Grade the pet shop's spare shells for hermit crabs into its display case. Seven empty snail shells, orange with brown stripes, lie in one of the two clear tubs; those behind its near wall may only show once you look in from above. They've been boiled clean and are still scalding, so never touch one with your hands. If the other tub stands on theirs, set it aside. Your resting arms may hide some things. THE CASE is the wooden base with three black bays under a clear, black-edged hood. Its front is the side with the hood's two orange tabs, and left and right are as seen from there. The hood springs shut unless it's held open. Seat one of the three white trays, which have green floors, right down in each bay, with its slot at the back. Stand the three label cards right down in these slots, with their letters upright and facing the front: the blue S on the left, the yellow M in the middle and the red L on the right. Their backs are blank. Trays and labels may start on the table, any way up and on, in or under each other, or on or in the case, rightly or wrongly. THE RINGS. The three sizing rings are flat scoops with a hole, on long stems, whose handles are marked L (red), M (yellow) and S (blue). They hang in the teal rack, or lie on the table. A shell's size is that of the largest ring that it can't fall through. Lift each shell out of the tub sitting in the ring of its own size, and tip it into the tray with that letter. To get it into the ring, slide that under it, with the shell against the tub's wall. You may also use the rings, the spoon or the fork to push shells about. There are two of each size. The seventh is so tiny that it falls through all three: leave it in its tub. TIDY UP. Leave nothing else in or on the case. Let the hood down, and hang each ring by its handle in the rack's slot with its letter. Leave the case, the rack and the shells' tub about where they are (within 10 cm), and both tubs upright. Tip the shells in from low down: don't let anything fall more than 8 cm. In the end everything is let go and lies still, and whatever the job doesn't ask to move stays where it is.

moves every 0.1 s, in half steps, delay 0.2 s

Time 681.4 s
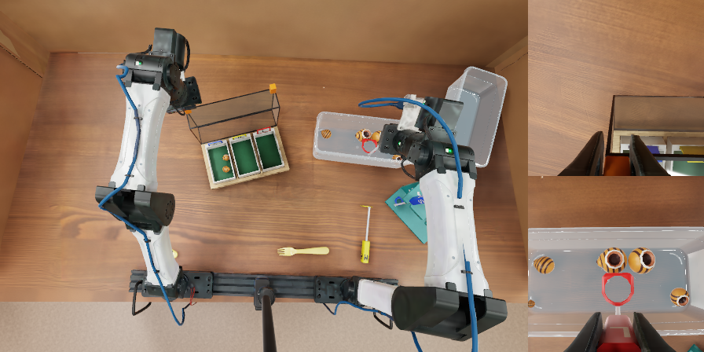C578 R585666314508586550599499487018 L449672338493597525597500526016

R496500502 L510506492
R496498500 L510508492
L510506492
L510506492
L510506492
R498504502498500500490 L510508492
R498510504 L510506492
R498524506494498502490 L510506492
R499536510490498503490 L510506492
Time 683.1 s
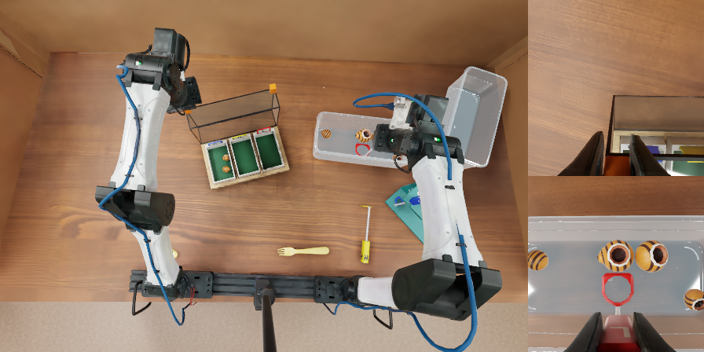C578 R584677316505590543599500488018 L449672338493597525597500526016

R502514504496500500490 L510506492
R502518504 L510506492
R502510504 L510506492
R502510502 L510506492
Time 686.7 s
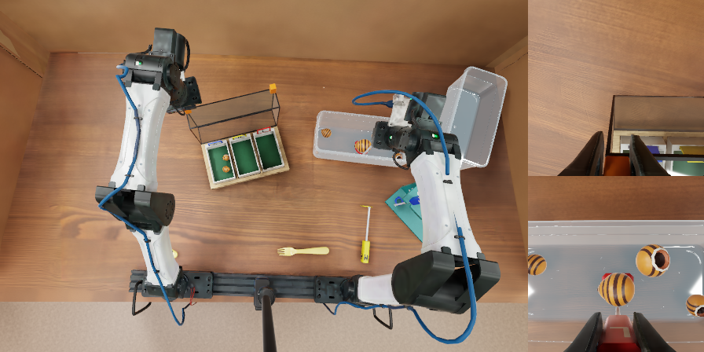C578 R584678318505590544599500488018 L449672338493597525597500526016

R499416486514500495490 L508506492
R499416490516500495490 L510506492
R499414490516500495490 L510506492
R500416492516500495490 L510506492
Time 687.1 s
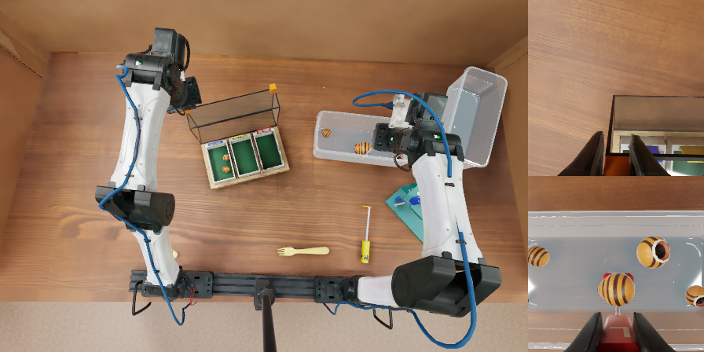C578 R584676316504591542599501488018 L449672338493597525597500526016

R500420496518500495490 L510506492
R500426498518500495490 L508506492
R500428498518500495490 L510506492
R502430498518500495490 L510506492
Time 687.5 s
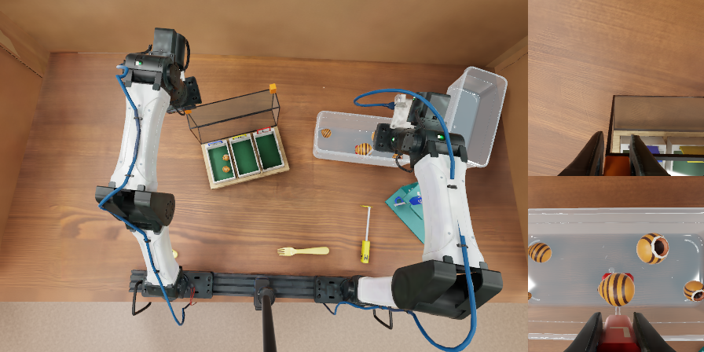C578 R584674315504591541599501488018 L449672338493597525597500526016

R500430498518500495490 L510506492
R502436500516500495490 L510506492
R502456502512502497490 L510506492
R502484500 L510506492
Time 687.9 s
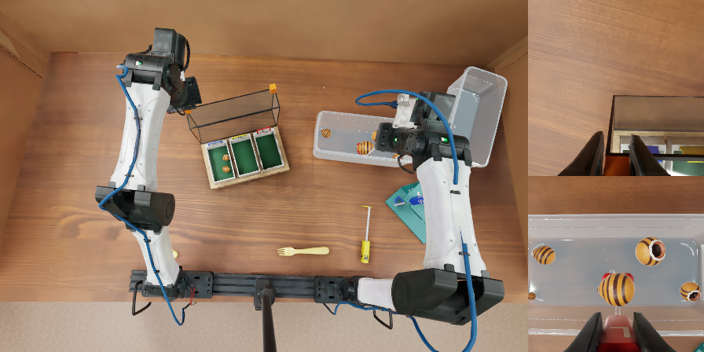C578 R583669315505589545599500488018 L449672338493597525597500526016

L510506492
R502506498 L510506492
R500506498 L510506492
R500506498 L510506492
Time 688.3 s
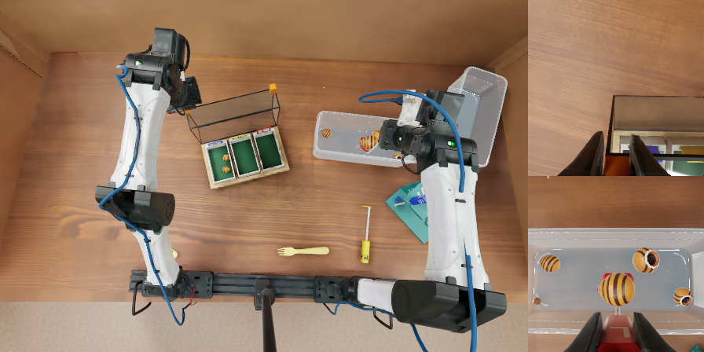C578 R584665315506587549599500488018 L449672338493597525597500526016

R500506498 L510506492
R500506498 L510506492
R500506498 L510506492
R500506498 L510506492
R500506498 L510506492
R500506498 L510506492
R500492498 L510506492
R500480498502500500490 L510506492
R500444496 L510506492
R500408498510500499490 L510506492
R482388505516500499490 L510506492
R464394504516500499490 L510506492
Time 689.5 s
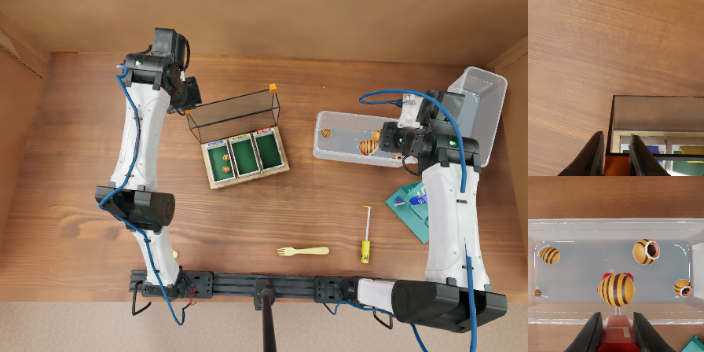C578 R583663313506589546599500488018 L449672338493597525597500526016

R438424501512498499490 L510506492
R426446500510500499490 L510508492
R428464498506502500490 L510506492
R428472498506506500490 L510506492
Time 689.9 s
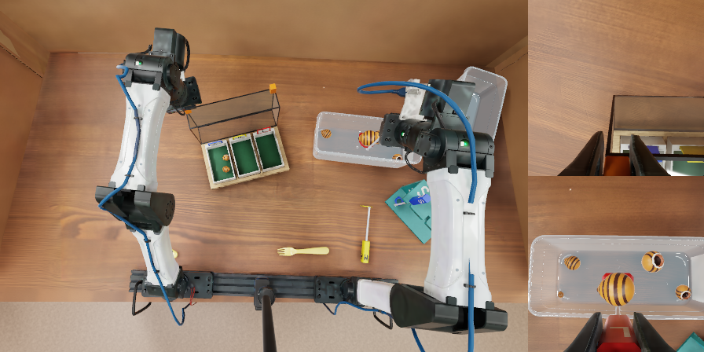C578 R576651313505586550600500490018 L449672338493597525597500526016

R430474498508508500490 L510506492
R426474496508508500490 L510506492
R452476496506508500490 L510508492
R452480498506508500490 L510506492
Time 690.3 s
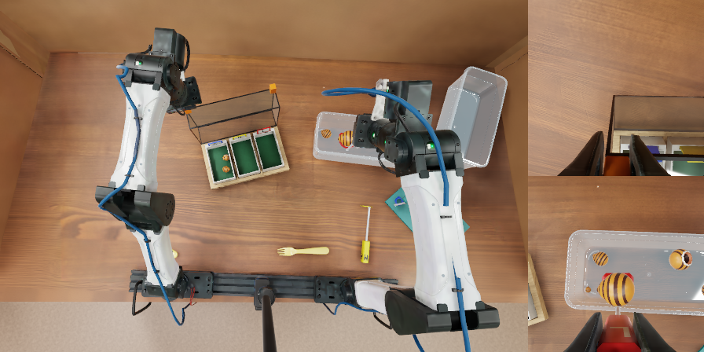C578 R561649312504586550600500492018 L449672338493597525597500526016

R446482499506508500490 L510508492
R426484500506506500490 L510506492
R446486503504506500490 L510506492
R448494507504508500490 L510506492
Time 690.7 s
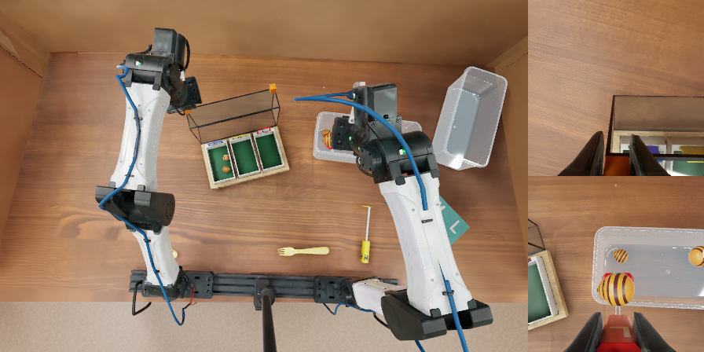C578 R550649311504586551600500492018 L449672338493597525597500526016

R442506509502508498490 L510506492
R424514508500506498490 L510506492
R446512509500506498490 L510506492
R448512509500508498490 L510506492
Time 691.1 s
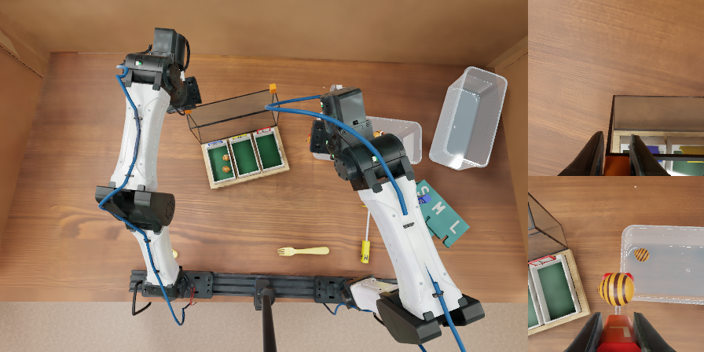C578 R538648309504585553600500493018 L449672338493597525597500526016

R442510511502508498490 L508508492
R424516510502506498490 L510506492
R444516509500506498490 L510508492
R446516509500508498490 L510506492
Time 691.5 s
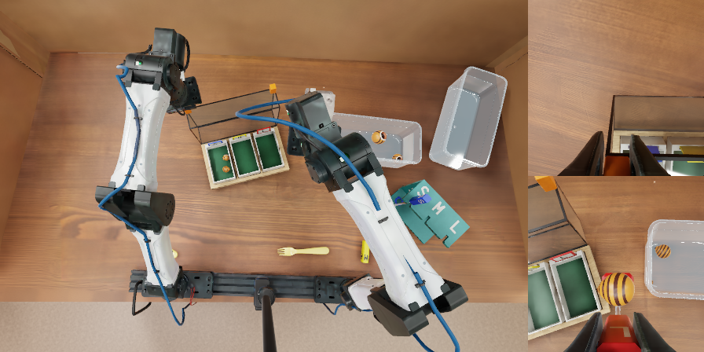C578 R525651309503585553600500494018 L449672338493597525597500526016

R440514511502508498490 L508508492
R426518512504506500490 L510506492
R431530516504510506490 L510506492
R441538525509514512490 L510506492
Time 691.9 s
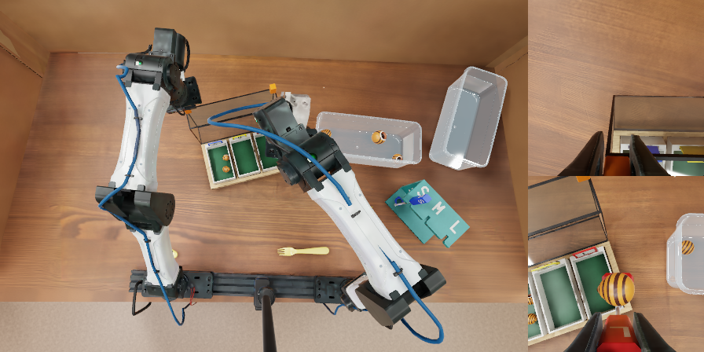C578 R514653308503585553600501493018 L449672338493597525597500526016

R464542538513520521490 L510506492
R488556535511524523490 L510506492
R511564519507526526490 L508506492
R521546511508526532490 L510506492
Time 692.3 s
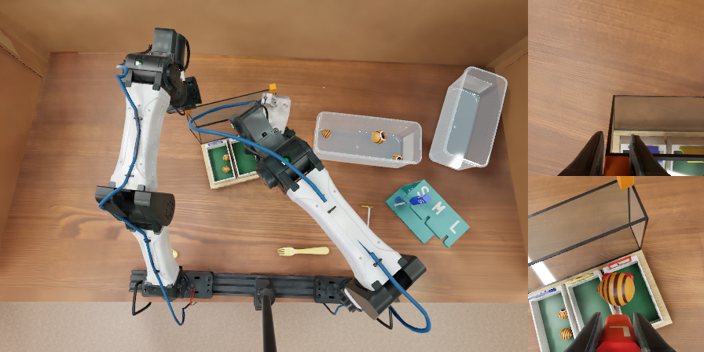C578 R504660313497581559598513488018 L449672338493597525597500526016

R528520501510526538490 L508506492
R532506496512528541490 L510508492
R530512490510528544490 L510506492
R529520488508526544490 L510506492
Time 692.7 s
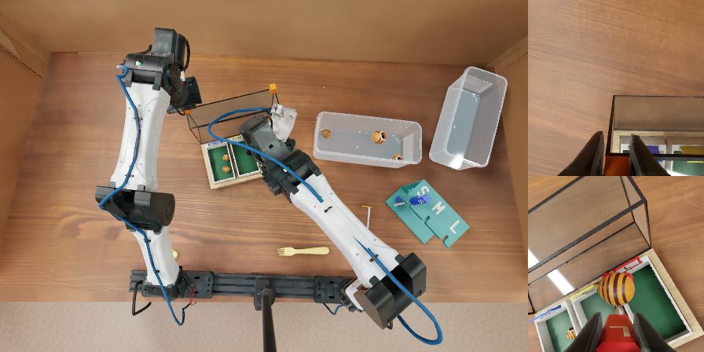C578 R506667314492576564594528479018 L449672338493597525597500526016

R531528486504526544490 L510506492
R533532484502524544490 L510506492
R535536484500524544490 L508506492
R535538482498522544490 L510506492
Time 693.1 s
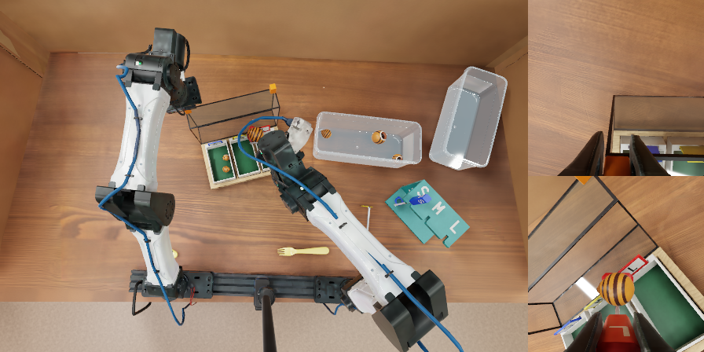C578 R509670312483568572581551471018 L449672338493597525597500526016

R537542482498522546490 L510506492
R537546482498520546490 L510508492
R537552482498518546490 L508506492
R537554482498516546490 L508508492
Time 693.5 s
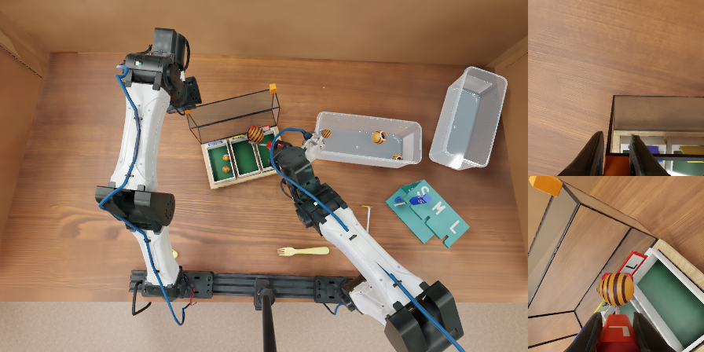C578 R515675309475558577559572465018 L449672338493597525597500526016

R537558482498512546490 L510506492
R535558482498510546490 L510506492
R533558482498508546490 L510506492
R529558486498506544490 L510506492
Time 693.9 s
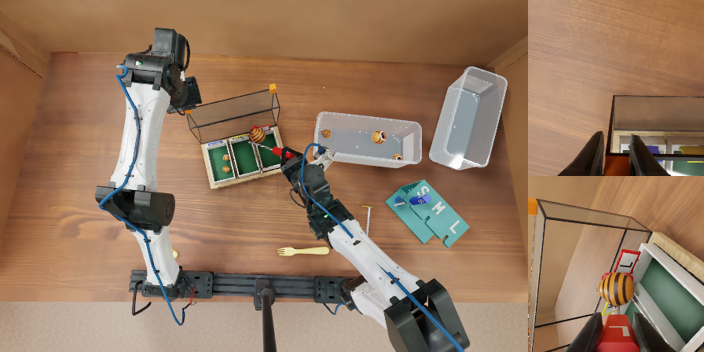C578 R520682306466546582536587466018 L449672338493597525597500526016

R519560487492502530490 L510506492
R513566485489498525490 L510506492
R509550490495498524490 L510508492
R511552489495498522490 L510506492
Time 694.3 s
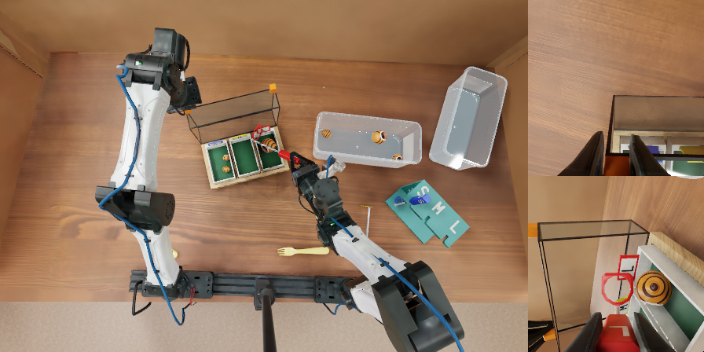C578 R524686305462535585517594469018 L449672338493597525597500526016

R511554487491498516490 L510506492
R508544492491498510490 L510506492
R506538494493498510490 L510506492
R508534496495500512490 L510508492
